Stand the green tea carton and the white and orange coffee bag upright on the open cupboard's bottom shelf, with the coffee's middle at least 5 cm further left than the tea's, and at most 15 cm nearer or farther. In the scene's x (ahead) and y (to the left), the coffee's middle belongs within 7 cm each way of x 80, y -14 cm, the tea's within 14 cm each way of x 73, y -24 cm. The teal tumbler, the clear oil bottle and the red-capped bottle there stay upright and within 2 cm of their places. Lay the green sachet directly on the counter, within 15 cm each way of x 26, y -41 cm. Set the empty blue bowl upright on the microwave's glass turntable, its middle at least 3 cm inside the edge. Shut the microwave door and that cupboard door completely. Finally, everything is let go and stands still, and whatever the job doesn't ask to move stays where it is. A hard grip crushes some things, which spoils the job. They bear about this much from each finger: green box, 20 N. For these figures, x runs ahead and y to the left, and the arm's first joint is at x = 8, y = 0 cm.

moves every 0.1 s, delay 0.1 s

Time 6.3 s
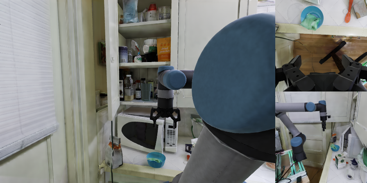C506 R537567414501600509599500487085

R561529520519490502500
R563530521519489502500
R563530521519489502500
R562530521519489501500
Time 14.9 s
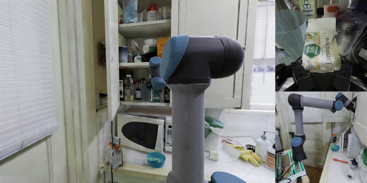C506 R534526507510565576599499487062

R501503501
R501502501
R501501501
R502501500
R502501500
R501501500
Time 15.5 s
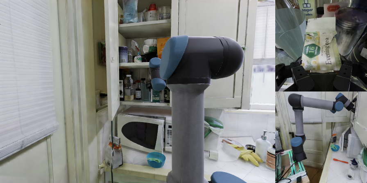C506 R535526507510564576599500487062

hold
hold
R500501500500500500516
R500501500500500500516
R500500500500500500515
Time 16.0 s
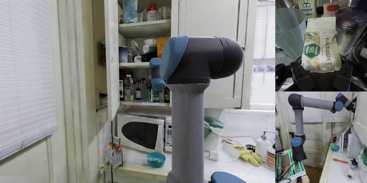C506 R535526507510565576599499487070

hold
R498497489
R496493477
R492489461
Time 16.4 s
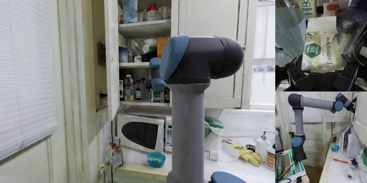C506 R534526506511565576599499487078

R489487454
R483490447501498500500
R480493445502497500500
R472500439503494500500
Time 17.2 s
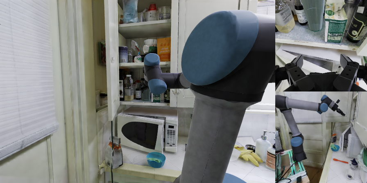C506 R519527469504563578600499495078

R479557465502498501482
R476564471502494501483
R472564472502490501500
R463560473504481501500
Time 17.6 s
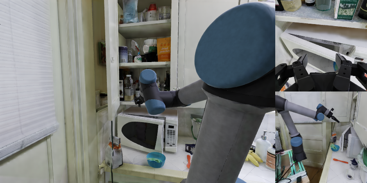C506 R511548456500561579600500500060

R458558473505475502500
R450553473507467503500
R448552474507464503500
R448548475507464503500
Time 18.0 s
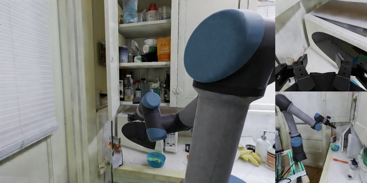C506 R496568447472555579595502532060

R451547476507466503500
R462536481505473502500
R472527485504480501500
R487512493502490500500
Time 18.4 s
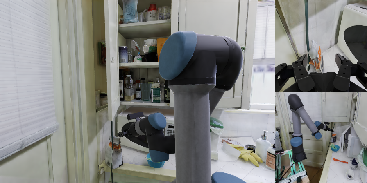C506 R480584439442548565575501566060

R495506497501496501500
hold
hold
hold
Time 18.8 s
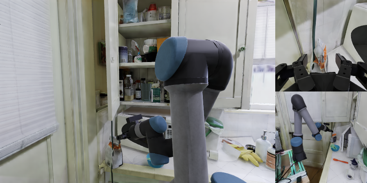C506 R477586438437547562571500571060

hold
R493505506
R486510512500498500500
R478517520500497500500
R476519523500496500500
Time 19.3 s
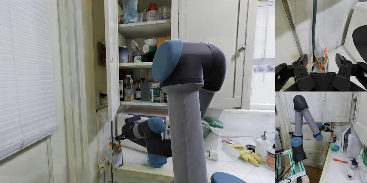C506 R475588441437547562570500572060

R476518522
R480514518
R483510514
R484510513
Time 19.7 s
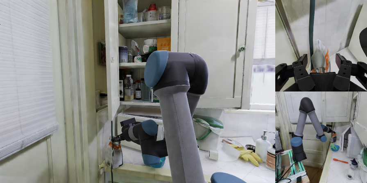C506 R467594448435547560568500573060

R489506508501499500460
R494503503501499500460
R499499500501500500460
R499500500500500500460
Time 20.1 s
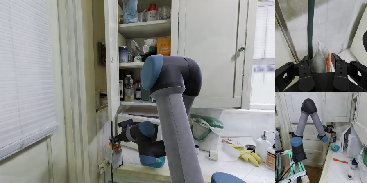C506 R464597451435547560568500574028

R499500500500500500472
R499500499500500500473
R499499500500500500473
hold
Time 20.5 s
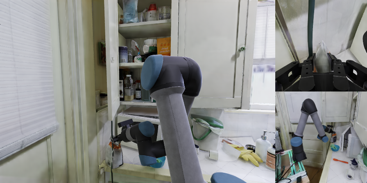C506 R464597451435547560568500574027

hold
hold
hold
R501488500
R501476500
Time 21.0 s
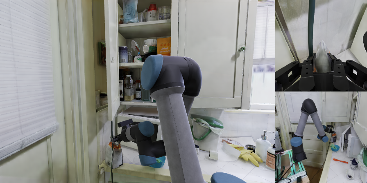C506 R464596451435547560567500574027

R509456503500502500490
R516446506500505500490
R532439511501509500490
R541441514501512500490
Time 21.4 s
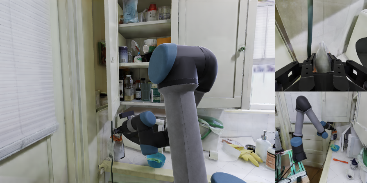C506 R467582452437548562570500571027

R549442517501514500490
R549443517500514500490
R545439517500512500490
R541435516500511501490
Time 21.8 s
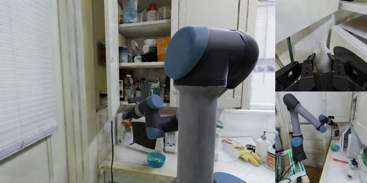C506 R484562457448548571580500559027

R531430513501508501490
R524427512501506500490
R513425513501504500490
R509424515500504500490
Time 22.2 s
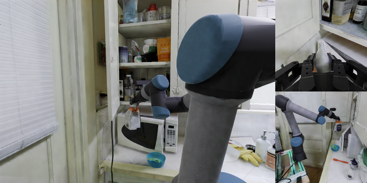C506 R494537462455547576586500552027

R505430527500508500490
R505435537500512500490
R504449551501517500490
R503459555501518500490
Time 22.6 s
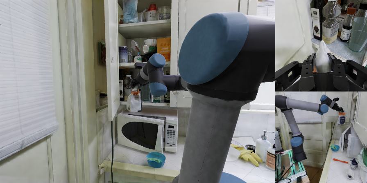C506 R496513472463547580591500542027

R501474548500516500490
R501481536500512500490
R500492517500506500490
R500496508
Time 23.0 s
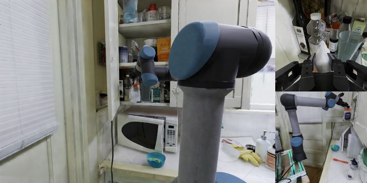C506 R497503488479547586597500524027

hold
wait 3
R500502512
R500504524
R502505538
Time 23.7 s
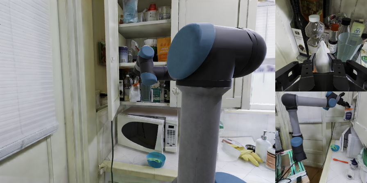C506 R497503490479547586597500524027

R503505543
R504504537
R503503529
R504502521
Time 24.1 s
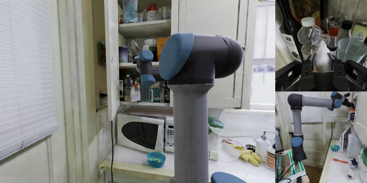C506 R497505504479547586597500524027

R504501520
R505501519
R504501519
R505503519
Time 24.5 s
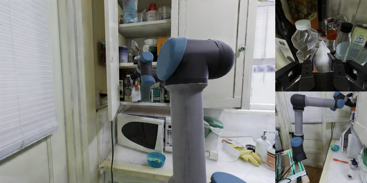C506 R498506510479547586597500524027

R505504518
R504505513
R502506508
R501505503
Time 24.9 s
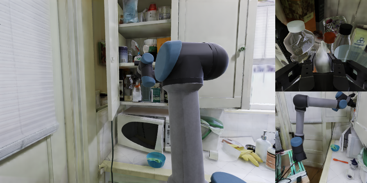C506 R499507516479547586597500524027

R501503501
R501502501
R501502501
R501502501
R502502500
R501502500
R501502500
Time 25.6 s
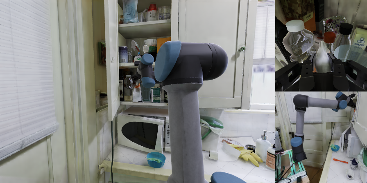C506 R500508516479547586597500524027

hold
hold
R500501500499500500518
R500501500499500500518
R500501500500500500518
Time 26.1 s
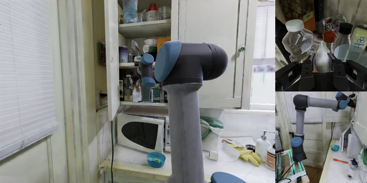C506 R500508516479547586597500524030

R500500500500500500511
R503492490
R505484479
R509478463
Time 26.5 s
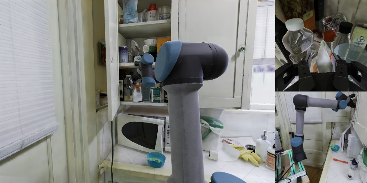C506 R501507513479548585597500524044

R510479454501501500500
R512492441501503500500
R511504434501504500500
R510516426501505501500
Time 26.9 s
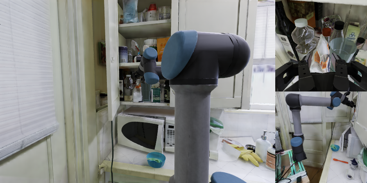C506 R504504498481548586598499522044

R509519424501506502500
R503521423500512510500
R497520423500516518500
R486519423500524530486
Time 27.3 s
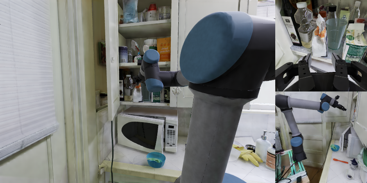C506 R507512471488547587599506511044

R481518423500528536486
R476517424500531542487
R477517425500531542500
R476518425500532542500
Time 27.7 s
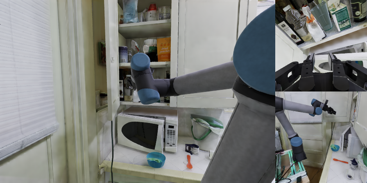C506 R500520444499545589585548477030

R477517429499530540500
R485510450500520528500
R485511453500519526500
R490506468500513517500
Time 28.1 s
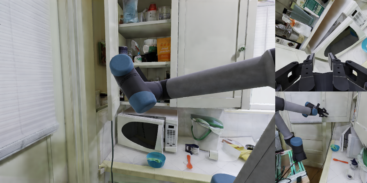C506 R493526423508547588546577455030

R485510456500518524500
R490506469500513518500
R476508459501516523500
R466509459500515522500
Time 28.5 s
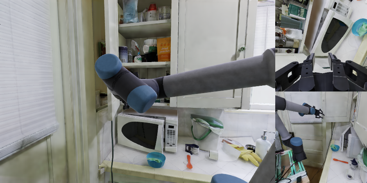C506 R488530409513550585516584448030

R450509459500513519500
R446507471500508512500
R444504483501503504500
R445503488
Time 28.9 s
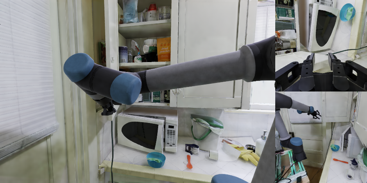C506 R472534398515553583492585447030

R459502502
R471502513
R488502527
R494501534
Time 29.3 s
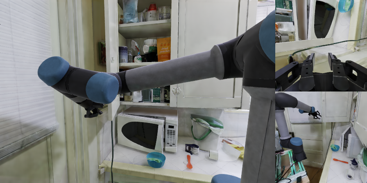C506 R458536399516553583491585448030

R502500534
R504499528
R504499515
R502499507
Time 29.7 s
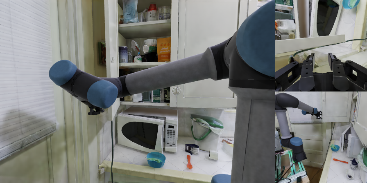C506 R459536410515553584491585448030

hold
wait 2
R506499500
R512499500
R519499500
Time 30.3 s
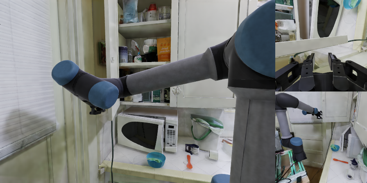C506 R460536411515553583491585448030

R521499501
R527499502
R532498503
R539498505
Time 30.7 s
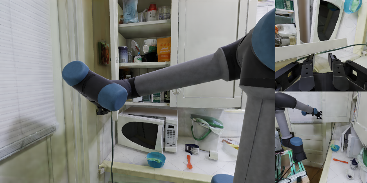C506 R468536411515553583491585448030

R542498507
R548498510
R551498512
R554498517
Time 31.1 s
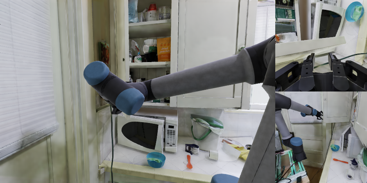C506 R483536414515553583491585448030

R554498520
R554497524
R553498526
R551498530500501500500
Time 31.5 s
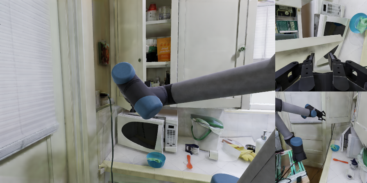C506 R502536421515553583491585448030

R549498532
R547498535
R546498536
R543499540
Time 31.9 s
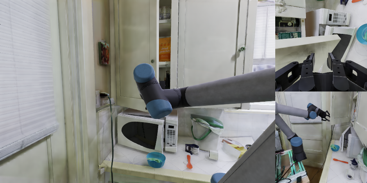C506 R522536435516553583491585447030

R541498542
R537499545
R535499546
R530498546500501500500
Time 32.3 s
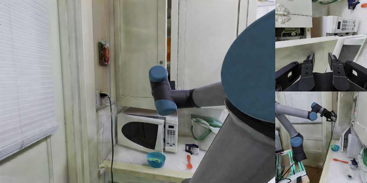C506 R534536448516553583491585447030

R527497544
R522497541
R519498540
R515498537
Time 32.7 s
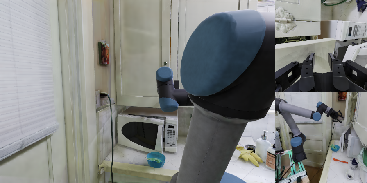C506 R544536464517554583490584447030

R513498534
R510497528
R508497524
R505497518
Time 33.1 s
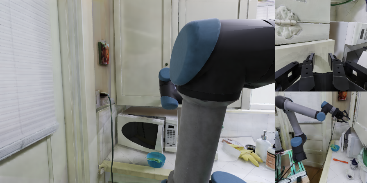C506 R548536475517554583490584447030

R504497515
R503497511
R502497510
R502497508
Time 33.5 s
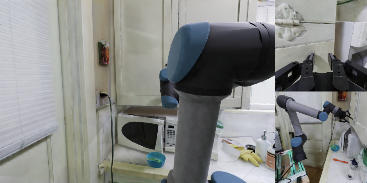C506 R549536480517554583490584447030

R501497508
R501497505
R501497503
R500497501
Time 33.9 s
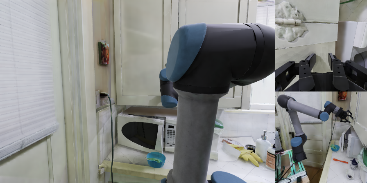C506 R550536482517554583490584447030

R500497501
R500497501
R500497501
R500498500
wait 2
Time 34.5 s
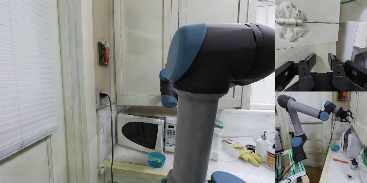C506 R550536483517554583490584447030

hold
R497500487
R494500475
R485510457
R478520449
R468537446
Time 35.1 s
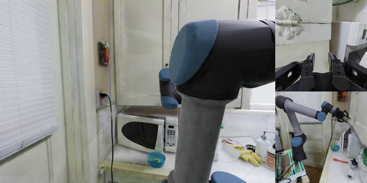C506 R547537473517553583490585448030

R463546450
R460555454500500501500
R461556455
R463561459501500501500
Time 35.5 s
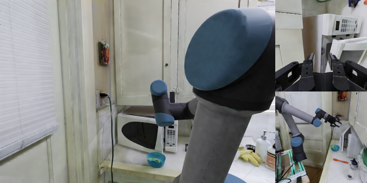C506 R534553456517553583490585448030

R464564461502500501500
R467569466503500502500
R470570469503499503500
R473574475504499504500
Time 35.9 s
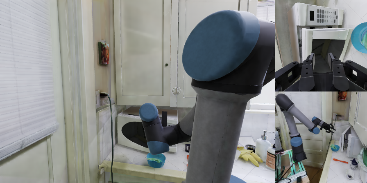C506 R522575443516550585488586451030

R475575477504499504500
R477575480504499504500
R479572480504499504500
R483557484504499503500
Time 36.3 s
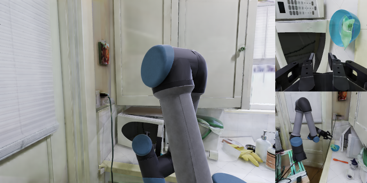C506 R513601435512546588483588457030

R487543487503500502500
R494521494
R497510497
hold
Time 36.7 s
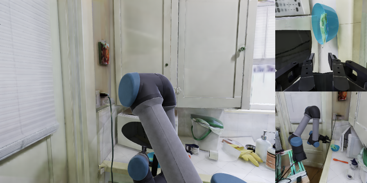C506 R509615432511543590481590460030

hold
hold
hold
R503506506
R507512513
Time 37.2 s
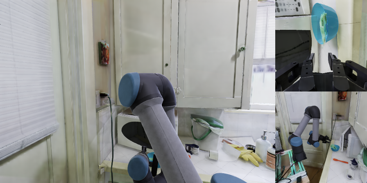C506 R509615432511543590481590460030

R509515519
R509515520499499500500
R508512518
R507511516
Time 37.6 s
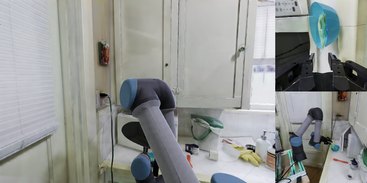C506 R511619438510543590481589459030

R504506509500500500470
R502503505500500500470
R501501501500500500472
R501501501500500499487
